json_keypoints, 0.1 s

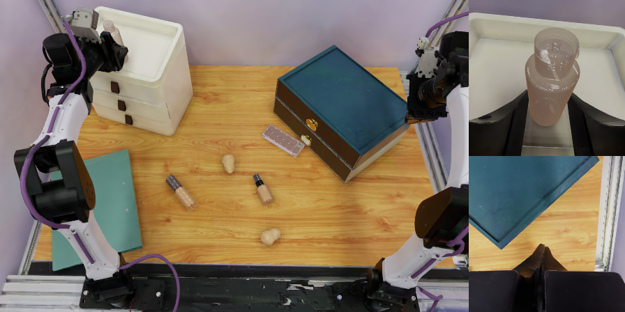R 363 -370 267, 48 -3 -88, -6 -100 0, 0. L 568 352 285, 95 -29 -14, -28 -96 10, 41. Camera -155 30 960, 51 1 -86, 2 -100 0
{"right": {"points": [305.6, -367.0, 372.3, 363.3, -360.3, 266.8, 362.0, -380.3, 266.8]}, "left": {"points": [453.9, 386.4, 301.0, 559.2, 322.5, 287.7, 576.1, 381.0, 281.5]}}

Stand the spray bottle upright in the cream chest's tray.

{"right": {"points": [305.9, -367.0, 372.5, 363.4, -360.4, 267.0, 362.1, -380.3, 266.9]}, "left": {"points": [461.4, 387.2, 293.8, 566.8, 324.5, 282.5, 583.1, 377.2, 278.1]}}
